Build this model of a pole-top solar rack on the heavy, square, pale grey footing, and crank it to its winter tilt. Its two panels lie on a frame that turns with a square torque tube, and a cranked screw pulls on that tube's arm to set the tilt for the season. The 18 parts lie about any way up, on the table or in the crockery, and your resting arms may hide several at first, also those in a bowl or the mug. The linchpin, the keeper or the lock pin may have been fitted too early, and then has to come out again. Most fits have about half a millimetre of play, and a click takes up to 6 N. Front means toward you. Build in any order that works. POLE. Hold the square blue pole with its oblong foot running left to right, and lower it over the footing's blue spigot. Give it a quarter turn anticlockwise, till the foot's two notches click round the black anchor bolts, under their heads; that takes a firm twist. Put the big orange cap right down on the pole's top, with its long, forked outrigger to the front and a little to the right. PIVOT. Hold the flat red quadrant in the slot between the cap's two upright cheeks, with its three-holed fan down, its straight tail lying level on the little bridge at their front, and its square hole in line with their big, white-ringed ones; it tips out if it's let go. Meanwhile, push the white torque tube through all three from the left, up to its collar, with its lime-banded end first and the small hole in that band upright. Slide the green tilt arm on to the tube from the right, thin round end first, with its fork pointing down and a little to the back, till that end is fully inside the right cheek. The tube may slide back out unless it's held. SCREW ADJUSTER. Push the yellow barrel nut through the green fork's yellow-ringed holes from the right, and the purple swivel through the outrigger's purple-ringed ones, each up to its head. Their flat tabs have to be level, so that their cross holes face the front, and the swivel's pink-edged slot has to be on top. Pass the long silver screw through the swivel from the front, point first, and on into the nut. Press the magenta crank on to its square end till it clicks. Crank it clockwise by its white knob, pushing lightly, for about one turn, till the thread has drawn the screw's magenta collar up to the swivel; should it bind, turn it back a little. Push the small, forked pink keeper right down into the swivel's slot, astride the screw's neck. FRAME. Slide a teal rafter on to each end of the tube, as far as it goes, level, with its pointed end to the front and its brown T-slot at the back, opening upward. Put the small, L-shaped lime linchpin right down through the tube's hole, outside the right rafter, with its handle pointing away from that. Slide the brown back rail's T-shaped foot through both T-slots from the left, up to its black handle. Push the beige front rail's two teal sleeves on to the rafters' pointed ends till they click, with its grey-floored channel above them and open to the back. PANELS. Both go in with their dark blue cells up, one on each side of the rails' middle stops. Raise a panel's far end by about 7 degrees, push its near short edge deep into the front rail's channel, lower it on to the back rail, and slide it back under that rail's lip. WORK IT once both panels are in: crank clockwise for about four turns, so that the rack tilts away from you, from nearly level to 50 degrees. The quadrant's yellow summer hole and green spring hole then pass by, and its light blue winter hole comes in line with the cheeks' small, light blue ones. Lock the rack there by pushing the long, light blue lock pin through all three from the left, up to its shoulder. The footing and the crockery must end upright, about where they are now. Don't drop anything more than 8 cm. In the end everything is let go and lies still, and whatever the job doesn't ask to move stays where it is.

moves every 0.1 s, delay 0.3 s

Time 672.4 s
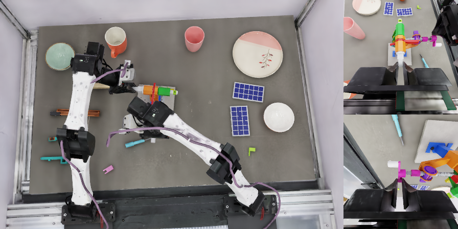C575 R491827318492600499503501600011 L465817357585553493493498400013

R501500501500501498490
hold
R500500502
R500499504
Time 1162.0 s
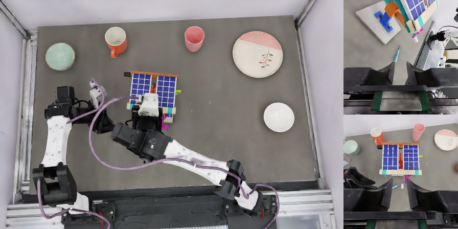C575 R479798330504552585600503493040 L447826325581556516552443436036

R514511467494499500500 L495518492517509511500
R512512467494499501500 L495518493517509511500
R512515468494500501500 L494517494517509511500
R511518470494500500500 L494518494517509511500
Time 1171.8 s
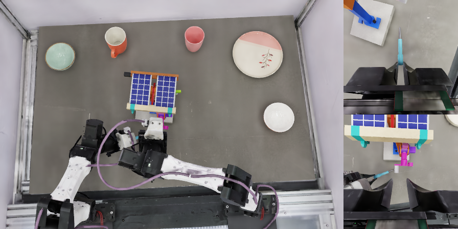C575 R483824314505563578600499494040 L453848316565569533529518406014

L499491523521507495490
L499491522521506496490
L498489522521506496490
L498487521522506497490
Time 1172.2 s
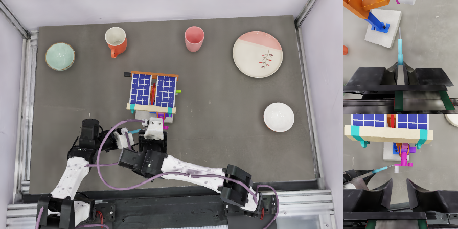C575 R483824314505563578600499494040 L452847321567562541527531409014

L497486521522506497490
L497486520522506498490
L497486519522507498490
L496485519522506499490
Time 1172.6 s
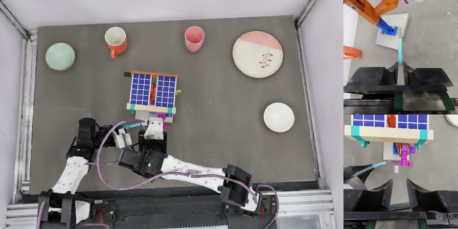C575 R483824314505563578600499494040 L451845328569553549525546415014

L496485518522506499490
L495484516522506500490
L495483515522506500490
L494482514522506501490
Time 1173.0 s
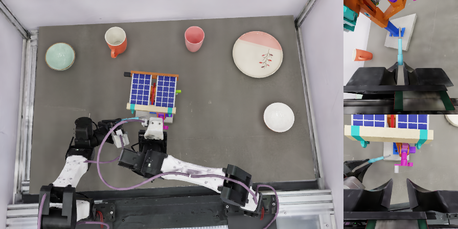C575 R483824314505563578600499494040 L450843333571546554522558421014

L494482513522505501490
L494483512522505501490
L494483511522505501490
L493482510522505502490
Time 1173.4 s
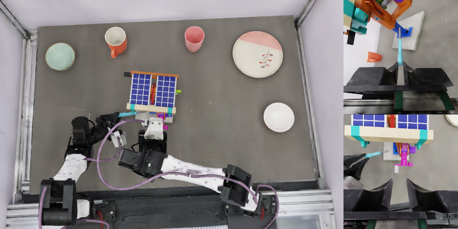C575 R483824314505563578600499494040 L448841339572537558519570431014

L493480509523504503490
L493479508523504503490
L493481507522504503490
L492481507522504504490
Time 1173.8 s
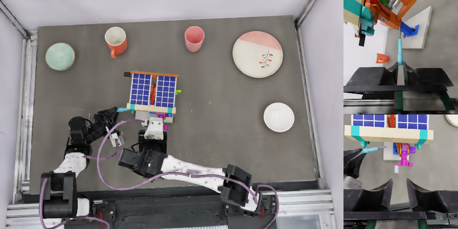C575 R483824314505563578600499494040 L446838343573529562517580443014

L492481506522503504490
L492480504522503504490
L492480503522503505490
L492481503522503505490
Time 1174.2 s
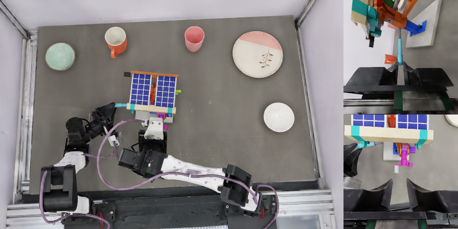C575 R483824314505563578600499494040 L444835346574521564513589456015

L492481502522502505490
L492481502521502505490
L492480502521501506490
L491480503521501506490
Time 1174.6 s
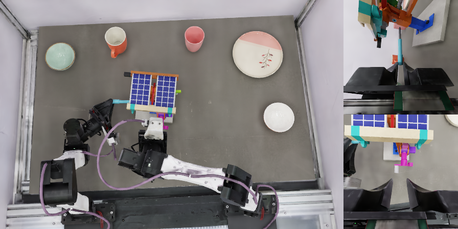C575 R483824314505563578600499494040 L442831349575512566509596473015

L492481505521500507490
L493483511520499506490
L495482517519498506490
L503482521516497505490
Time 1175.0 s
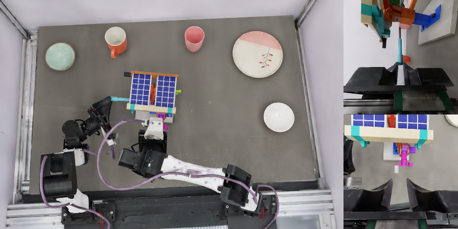C575 R483824314505563578600499494040 L441829351575506566505599486015

L509483519513497504490
L512486516510496503490
L509489511508497502490
L505491507506497502490
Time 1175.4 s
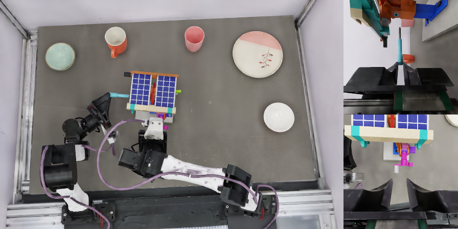C575 R483824314505563578600499494040 L441828356574502567501600496015

L503490504506498501490
L505489502506499501490
L507489501506500501490
L507490501505500501490
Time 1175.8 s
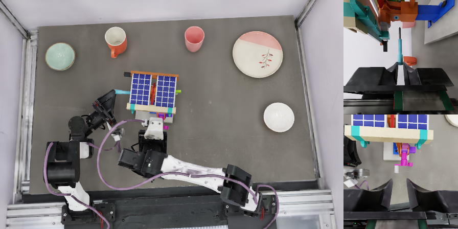C575 R483824314505563578600499494040 L445828357574502567500600497015

L506490501505499501490
L506490501505499501490
L503490501505499501490
L500490502505499501490
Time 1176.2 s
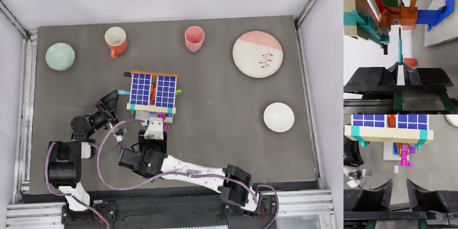C575 R483824314505563578600499494040 L448828357575502566500600498015

L497490502505498501490
L497490502505498501490
L497490502505498501490
L497490502505498501490
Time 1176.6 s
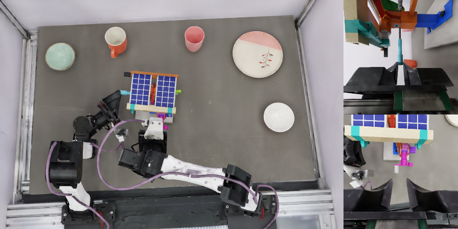C575 R483824314505563578600499494040 L450828357576502565500600498015

L497490502505498501490
L498491501504499501490
L498492501504499500490
L499493501
L499493500
L500496500
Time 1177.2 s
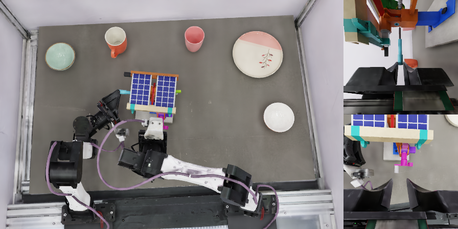C575 R483824314505563578600499494040 L449827357575501566499600500015

L500498500
hold
hold
R495502504501499501500
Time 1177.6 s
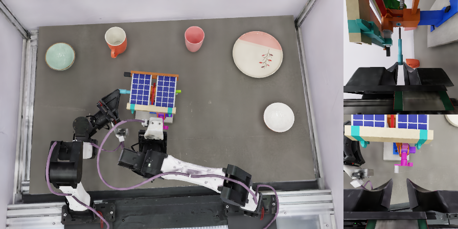C575 R483824314505563578600499494040 L449826357575500566499600502015

R491505507
R489508510502498501500
R490511512
R492512513
R495513513
R497514512
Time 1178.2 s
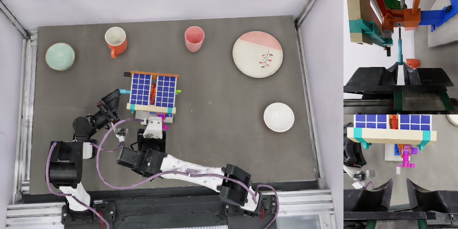C575 R482824315504562578600500495040 L449826357575499566499600503015

R499515510
R501517508500498497500
R503518506499498496500
R504518505499498496500
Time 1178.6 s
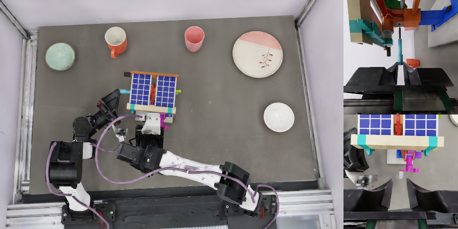C575 R479825320503561580600503495040 L449826357575499566499600503015

R505518505499499496500
R505517503498499497500
R504515501498499497500
R503513500498499497500
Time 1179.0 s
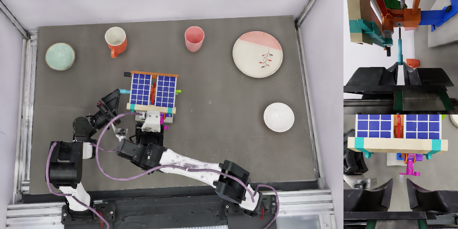C575 R480827322503560580600502495040 L449826357575499566499600503015

R502513498498499497500
R502513498498498497500
R502512498498498497500
R502511498498499497500
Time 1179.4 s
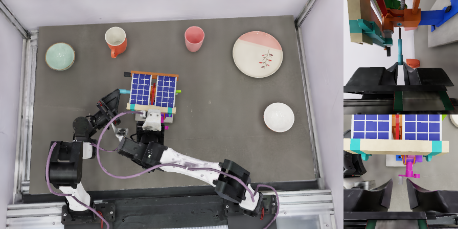C575 R480828323504560580600502494040 L449826357575499566499600502015

R501507498
R500504499
R500502499
hold
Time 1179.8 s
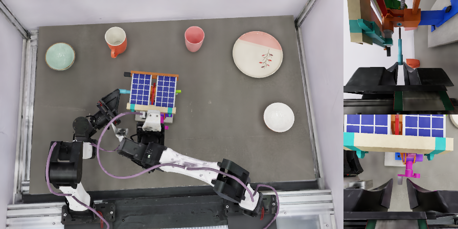C575 R481830323504560580600499495040 L449826357575499566499600502015

hold
R500500499499499501460
R500499499500500501460
R501499499500500500474
